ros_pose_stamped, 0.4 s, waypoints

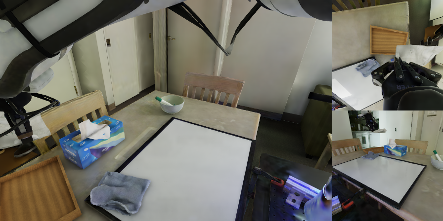R 729 317 245, 28 -6 -96, 92 -25 29, 9. Camera 248 444 508, 45 -76 -47, -86 -51 0
pose: {position: {x: 0.7288, y: 0.3171, z: 0.2453}, orientation: {x: 0.785, y: 0.602, z: 0.096, w: 0.109}}
gripper: {position: 0.0086}

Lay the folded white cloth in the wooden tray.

pose: {position: {x: 0.7448, y: 0.3316, z: 0.2435}, orientation: {x: 0.801, y: 0.578, z: 0.087, w: 0.125}}
gripper: {position: 0.0000}
